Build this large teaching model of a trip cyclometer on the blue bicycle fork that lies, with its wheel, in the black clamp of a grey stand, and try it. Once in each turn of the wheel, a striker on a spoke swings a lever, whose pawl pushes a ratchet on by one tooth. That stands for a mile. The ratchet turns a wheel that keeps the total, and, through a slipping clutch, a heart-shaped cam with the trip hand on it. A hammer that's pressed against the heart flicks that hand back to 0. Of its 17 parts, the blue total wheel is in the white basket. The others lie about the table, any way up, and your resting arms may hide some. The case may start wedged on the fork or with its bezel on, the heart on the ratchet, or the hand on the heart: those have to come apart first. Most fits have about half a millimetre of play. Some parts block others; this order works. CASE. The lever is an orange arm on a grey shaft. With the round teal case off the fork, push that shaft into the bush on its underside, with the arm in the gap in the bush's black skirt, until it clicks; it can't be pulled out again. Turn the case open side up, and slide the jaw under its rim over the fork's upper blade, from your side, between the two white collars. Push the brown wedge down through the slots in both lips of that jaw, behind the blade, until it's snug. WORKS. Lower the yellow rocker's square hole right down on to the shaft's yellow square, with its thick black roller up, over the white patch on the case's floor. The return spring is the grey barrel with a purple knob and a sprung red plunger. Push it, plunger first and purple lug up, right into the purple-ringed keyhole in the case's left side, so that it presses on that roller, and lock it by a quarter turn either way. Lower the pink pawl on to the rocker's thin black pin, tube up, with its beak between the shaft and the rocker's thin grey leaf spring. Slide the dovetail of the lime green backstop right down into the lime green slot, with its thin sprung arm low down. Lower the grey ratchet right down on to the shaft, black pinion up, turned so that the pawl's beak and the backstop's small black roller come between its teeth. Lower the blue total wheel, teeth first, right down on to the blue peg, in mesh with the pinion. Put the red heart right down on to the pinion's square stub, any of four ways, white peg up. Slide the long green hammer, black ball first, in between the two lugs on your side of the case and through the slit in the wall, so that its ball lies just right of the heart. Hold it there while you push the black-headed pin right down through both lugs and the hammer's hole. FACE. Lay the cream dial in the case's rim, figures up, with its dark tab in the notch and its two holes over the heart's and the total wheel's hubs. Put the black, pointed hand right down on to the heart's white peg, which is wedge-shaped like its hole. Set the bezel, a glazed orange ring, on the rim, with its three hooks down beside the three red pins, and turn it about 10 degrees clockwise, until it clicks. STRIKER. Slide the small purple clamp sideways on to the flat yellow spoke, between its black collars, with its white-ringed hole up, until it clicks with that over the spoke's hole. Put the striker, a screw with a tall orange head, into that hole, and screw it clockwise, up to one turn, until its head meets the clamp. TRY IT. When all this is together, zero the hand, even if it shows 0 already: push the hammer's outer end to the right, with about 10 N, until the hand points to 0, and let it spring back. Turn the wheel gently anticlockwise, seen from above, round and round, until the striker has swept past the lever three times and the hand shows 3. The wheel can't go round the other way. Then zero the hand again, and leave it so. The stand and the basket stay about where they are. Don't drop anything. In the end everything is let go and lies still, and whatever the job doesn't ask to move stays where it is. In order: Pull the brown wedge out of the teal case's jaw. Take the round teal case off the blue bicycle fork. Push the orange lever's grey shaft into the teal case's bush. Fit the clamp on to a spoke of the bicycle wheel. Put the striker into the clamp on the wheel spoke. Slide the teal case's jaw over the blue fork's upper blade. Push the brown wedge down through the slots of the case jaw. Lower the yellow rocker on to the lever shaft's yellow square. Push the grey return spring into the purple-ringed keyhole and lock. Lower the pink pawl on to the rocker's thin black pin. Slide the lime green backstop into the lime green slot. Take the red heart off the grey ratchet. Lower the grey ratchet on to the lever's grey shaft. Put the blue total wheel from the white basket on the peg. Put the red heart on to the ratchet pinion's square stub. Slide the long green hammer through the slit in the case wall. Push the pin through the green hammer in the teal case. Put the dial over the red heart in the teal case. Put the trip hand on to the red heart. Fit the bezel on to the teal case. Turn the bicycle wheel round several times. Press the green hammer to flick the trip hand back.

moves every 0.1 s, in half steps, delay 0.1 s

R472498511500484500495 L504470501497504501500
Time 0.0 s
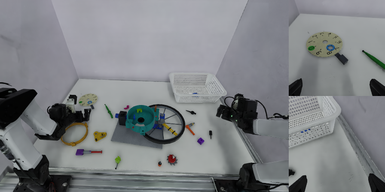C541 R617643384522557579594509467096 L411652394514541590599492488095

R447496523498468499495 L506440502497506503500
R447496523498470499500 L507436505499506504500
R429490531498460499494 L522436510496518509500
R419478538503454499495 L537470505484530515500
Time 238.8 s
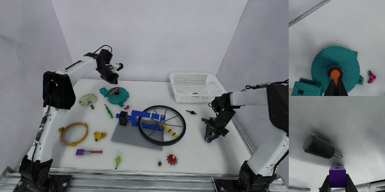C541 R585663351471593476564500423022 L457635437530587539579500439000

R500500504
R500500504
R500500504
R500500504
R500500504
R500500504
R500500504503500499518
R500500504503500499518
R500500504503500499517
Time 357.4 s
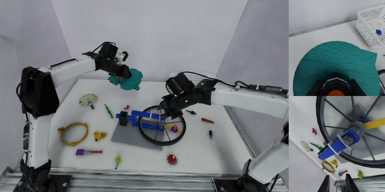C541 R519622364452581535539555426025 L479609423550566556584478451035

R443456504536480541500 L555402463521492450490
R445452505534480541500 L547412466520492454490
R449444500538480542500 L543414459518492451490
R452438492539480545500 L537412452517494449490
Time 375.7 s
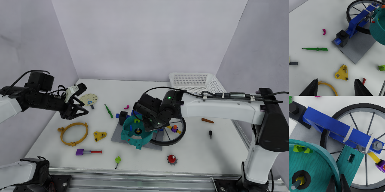C541 R509631350487587547596499528008 L436616361561568541556501417048

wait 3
R503500503
R504500506
R504500506
R502500505
R502500505
R502500505
R503500503
hold
hold
R501500503
hold
hold
R502500505
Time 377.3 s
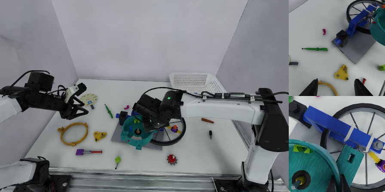C541 R509631350487587547596499529008 L436616361561568541556501417048

R502500507
R501500509
R499500508
R499500508
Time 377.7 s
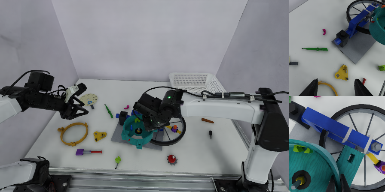C541 R510631351488587547596498528008 L436616361561568541556501417048

R497500507
R497500507
R495502507
R497502507
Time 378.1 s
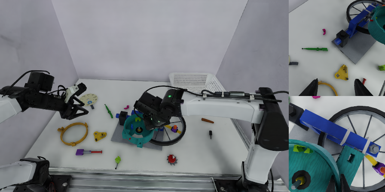C541 R510631353488587547596498528008 L436616361561568541556501417048

R496502509
R496502509
R498504510
R498504510
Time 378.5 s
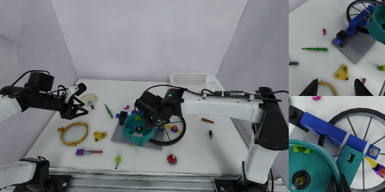C541 R510631354487587548596499529008 L436616361561568541556501417048

R500504511
R500502513
R499502515
R500502513
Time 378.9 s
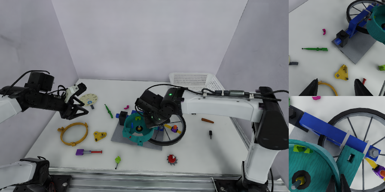C541 R510631354487588547596499529008 L436616361561568541556501417048

R498502512
R498502510
R498502510
R498502510
R498502510
R497502507
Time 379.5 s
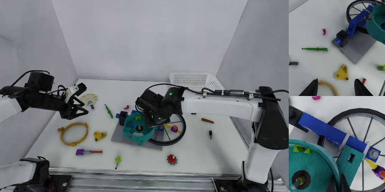C541 R510632355486588546596499529008 L436616361561568541556501417048

R498500506
hold
hold
R496498499
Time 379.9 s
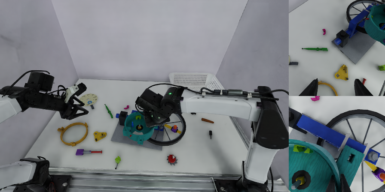C541 R510632356487587547596499529008 L436616361561568541556501417048

R497498497
R499498497
R499498497
R499498497
R497498497
R499498497
R500498504
R502498511
R502498518
R503498525
R504498529
R504498529
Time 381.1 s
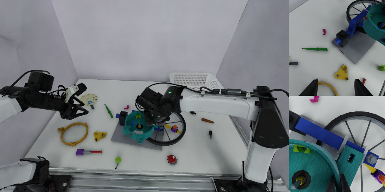C541 R511632358488587547596499528008 L436616361561568541556501417048

R504498529
R504498529
R502498522
R502498522
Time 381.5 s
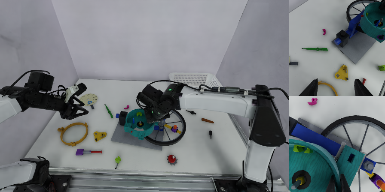C541 R511632362488588547596499528008 L436616361561568541556501417048

R503500520
R503498520
R502498522
R503500525
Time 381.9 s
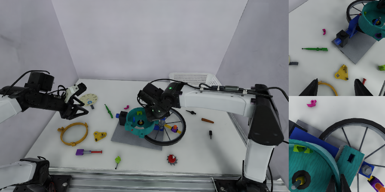C541 R512632364488588547596499528008 L436616361561568541556501417048

R502500522
R502498518
R500500511
R499500508
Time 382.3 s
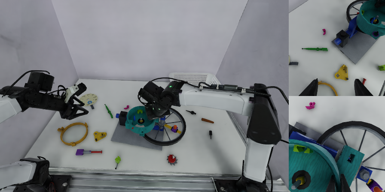C541 R512632366488588547596499528008 L436616361561568541556501417048

R499498508
R500500506
R500498506
R500500504
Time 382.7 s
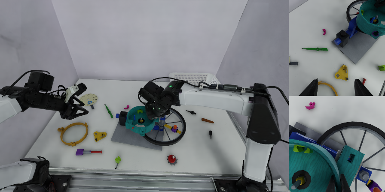C541 R512632366487588547596499529008 L436616361561568541556501417048

R499500504
hold
R499498504
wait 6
R499498502499500502514
R500498500499500502510
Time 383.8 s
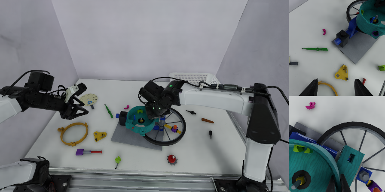C541 R512632366487588546596499529008 L436616361561568541556501417048

R499484491500500500508
R508480469495498496500
R517464444493496491500
R527450429492498488500
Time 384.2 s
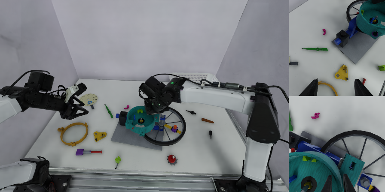C541 R510628370482585550596504528017 L436616361561568541556501417048

R532462431490498486500
R530474437490498488500
R534496449490500486500
R534512455489502483500
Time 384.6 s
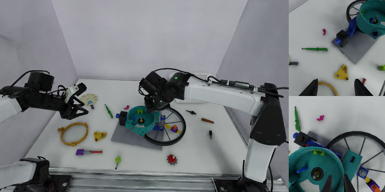C541 R510620367481584550596505529017 L436616361561568541556501417048

R531514458489502485500
R528512459490500486500
R525512462492500486500
R522508470493500489500
